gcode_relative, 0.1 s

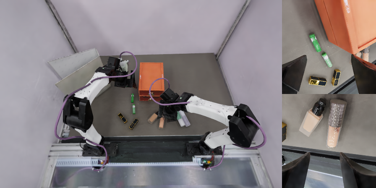R 165 -76 84, 17 26 -95, -15 -95 -29, 57. L 359 126 155, 36 -50 -79, -34 -86 39, 85. Camera -155 30 924, 51 3 -86, -1 -100 -4

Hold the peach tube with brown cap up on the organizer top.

T1 G91 G1 X-2.0 Y-1.0 Z-2.3 A-0.3 B0.7 C-0.2 S56.6
